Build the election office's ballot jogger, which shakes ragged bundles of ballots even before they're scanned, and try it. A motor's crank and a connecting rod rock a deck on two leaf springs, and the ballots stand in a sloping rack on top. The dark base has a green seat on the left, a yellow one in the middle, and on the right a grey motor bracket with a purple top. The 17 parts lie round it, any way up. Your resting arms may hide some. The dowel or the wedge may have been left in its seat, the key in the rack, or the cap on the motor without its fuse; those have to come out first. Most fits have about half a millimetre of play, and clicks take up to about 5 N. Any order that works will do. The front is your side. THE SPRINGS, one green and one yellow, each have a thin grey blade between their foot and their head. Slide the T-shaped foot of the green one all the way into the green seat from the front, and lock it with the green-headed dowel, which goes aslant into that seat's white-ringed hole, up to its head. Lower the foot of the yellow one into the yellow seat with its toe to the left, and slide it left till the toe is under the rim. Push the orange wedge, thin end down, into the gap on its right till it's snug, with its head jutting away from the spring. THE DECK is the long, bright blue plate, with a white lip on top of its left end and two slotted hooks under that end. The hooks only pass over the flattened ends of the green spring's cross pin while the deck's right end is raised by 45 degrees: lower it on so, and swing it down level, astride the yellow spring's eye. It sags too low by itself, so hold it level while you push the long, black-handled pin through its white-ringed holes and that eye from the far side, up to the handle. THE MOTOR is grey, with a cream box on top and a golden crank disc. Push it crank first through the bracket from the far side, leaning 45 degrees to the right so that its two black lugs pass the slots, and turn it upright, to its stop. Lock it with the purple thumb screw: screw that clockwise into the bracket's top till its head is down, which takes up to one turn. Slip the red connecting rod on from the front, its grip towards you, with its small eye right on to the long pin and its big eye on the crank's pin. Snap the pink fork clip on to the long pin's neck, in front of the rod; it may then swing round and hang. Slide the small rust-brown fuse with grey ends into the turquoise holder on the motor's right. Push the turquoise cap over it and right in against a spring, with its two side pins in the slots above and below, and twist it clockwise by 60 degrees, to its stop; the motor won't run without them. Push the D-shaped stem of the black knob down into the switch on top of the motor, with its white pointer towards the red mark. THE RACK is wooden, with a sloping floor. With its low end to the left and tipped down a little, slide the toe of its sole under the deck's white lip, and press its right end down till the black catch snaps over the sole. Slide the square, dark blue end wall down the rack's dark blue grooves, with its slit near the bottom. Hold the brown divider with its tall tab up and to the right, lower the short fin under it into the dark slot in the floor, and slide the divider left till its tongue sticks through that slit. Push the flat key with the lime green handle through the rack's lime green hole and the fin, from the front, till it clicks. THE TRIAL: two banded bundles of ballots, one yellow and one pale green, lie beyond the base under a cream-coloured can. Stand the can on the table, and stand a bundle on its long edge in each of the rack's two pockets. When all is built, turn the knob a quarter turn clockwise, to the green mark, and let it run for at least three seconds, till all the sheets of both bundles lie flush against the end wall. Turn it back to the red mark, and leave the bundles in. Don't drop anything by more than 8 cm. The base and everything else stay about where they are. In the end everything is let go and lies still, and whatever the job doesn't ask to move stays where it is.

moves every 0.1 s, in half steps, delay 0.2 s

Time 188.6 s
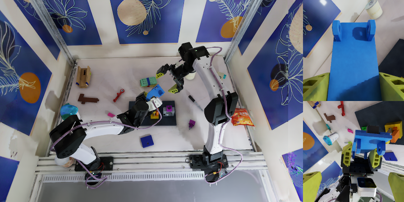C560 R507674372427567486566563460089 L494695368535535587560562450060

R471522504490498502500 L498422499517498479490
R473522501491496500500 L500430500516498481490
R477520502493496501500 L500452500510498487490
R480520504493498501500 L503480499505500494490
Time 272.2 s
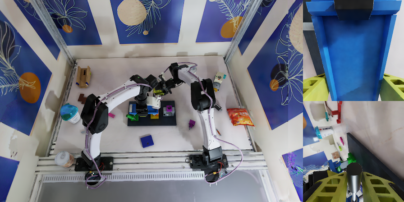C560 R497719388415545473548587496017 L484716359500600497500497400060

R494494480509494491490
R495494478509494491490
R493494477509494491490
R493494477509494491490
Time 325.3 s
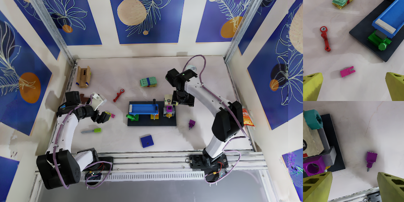C560 R539703358517599504596485478059 L433702355555570547566498425085

R552566456456524499500
R535546464466518502500
R526538468474514503500
R519534474480510504500
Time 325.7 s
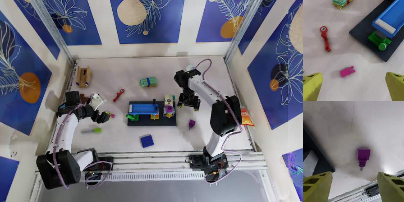C560 R548712355516597484592479467059 L433702355555570547566498425085

R517536477481508502500
R511528485486506502500
R506524487490502502500
R504522486494500504500
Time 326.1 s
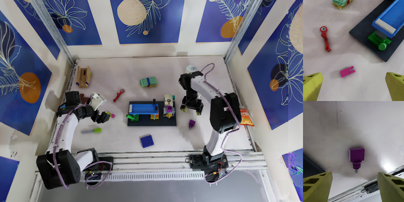C560 R552718351515595474589476462059 L433702355555570547566498425085

R505522485494500504500
R505520485494500504500
R503514488
R502512486495498502500
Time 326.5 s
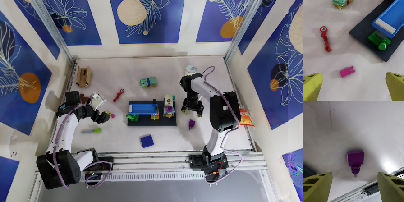C560 R554721350514595471588475461059 L433702355555570547566498425085

R501510483493498501500
R503508479491496500500
R501504483493496501500
R501502485493496501500
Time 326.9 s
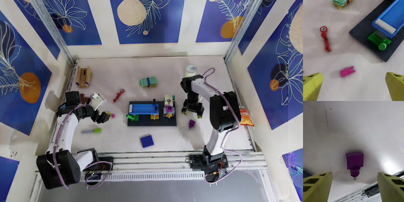C560 R554723349514594470588474460059 L433702355555570547566498425085

R501500489495496502500
R501500489495496502500
R501500489495496502500
R501500489495498502500
R501500489495498502500
R500498491
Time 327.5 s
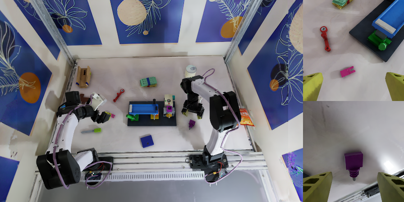C560 R555724348514594470588474461059 L433702355555570547566498425085

R499498493
R501498494
R501498494
R503498495
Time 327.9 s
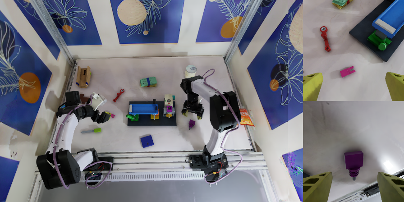C560 R554724348514594469589475461059 L433702355555570547566498425085

R503498495
R503498495
R503498495
R501498494
R500498496
R502498496
hold
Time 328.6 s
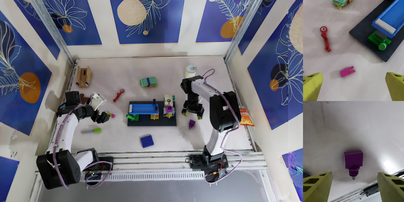C560 R554724348513594468589474462059 L433702355555570547566498425085

hold
hold
hold
R495506506508498506500
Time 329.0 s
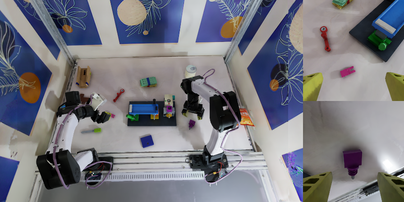C560 R555724347514594468589474462059 L433702355555570547566498425085

R490512513515498511500
R488518512524498520500
R484518524537498529500
R486516524542500529500
R487514527542500524500
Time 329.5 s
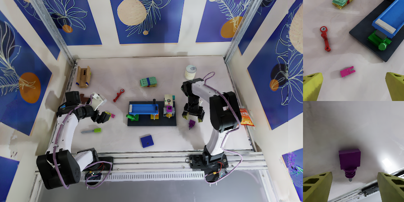C560 R555727344512593466589475463059 L433702355555570547566498425085

R488518530533500518500
R488520530527500513500
R488514534524500509500
R488512534523498509500
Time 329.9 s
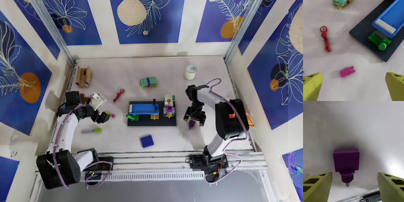C560 R556730341504596474590486460059 L433702355555570547566498425085

R488510534522498506500
R489508532522498506500
R488508530519498507500
R489508528517498506500
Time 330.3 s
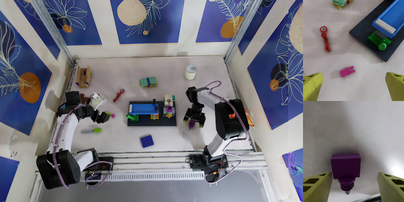C560 R556733340503597475591487460059 L433702355555570547566498425085

R489504528517498506500
R487504527517498506500
R489502528515498505500
R488500530517498506500
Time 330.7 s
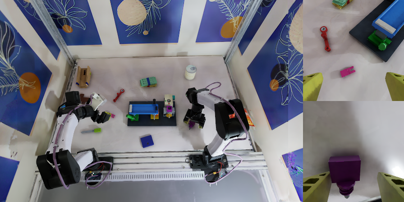C560 R556734340503597475591487460059 L433702355555570547566498425085

R488500530517498506500
R488500530517498506500
R488498530517498506500
R491498529515498505500
R492498525514500504500
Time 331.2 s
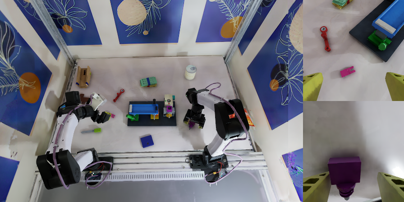C560 R556735340502597476591488460059 L433702355555570547566498425085

R495496515508500502500
R497496507
hold
hold
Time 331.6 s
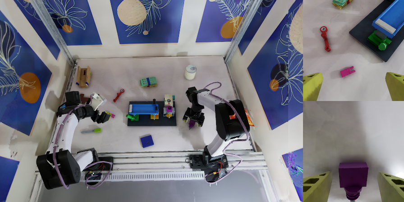C560 R555735343501598482591492459059 L433702355555570547566498425085

hold
R500498500500500500460
R500498500500500500460
R500498500500500500460
R500498500500500500466
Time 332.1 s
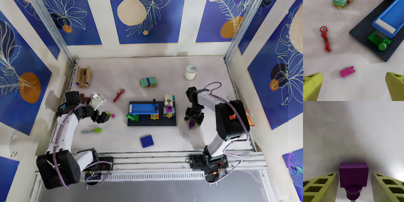C560 R555735343500598482591492459037 L433702355555570547566498425085

R500498500500500500466
R500498500500500500466
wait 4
R501490494496500500490
R501480485494498499490
R497460488496498505490
R493442492498498510490
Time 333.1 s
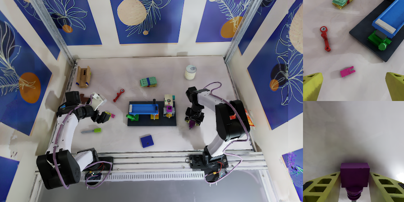C560 R555735343500598482591492459034 L433702355555570547566498425085

R481428502508494521490
R474426508515490529490
R474436503517488530490
R479448503513490528490
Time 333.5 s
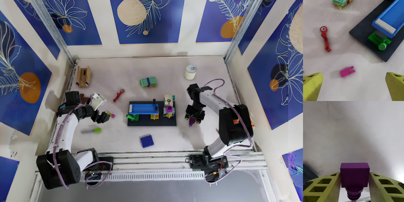C560 R553727344495599487592500461034 L433702355555570547566498425085

R482458505512490526490
R480462508513490524490
R481460511516490523490
R481458513517490524490
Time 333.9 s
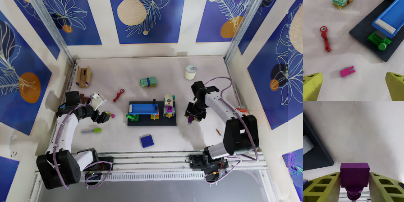C560 R549719345482598496593515466034 L433702355555570547566498425085

R482458516520490523490
R481458517520490523490
R480456519523490522490
R481456522523490522490
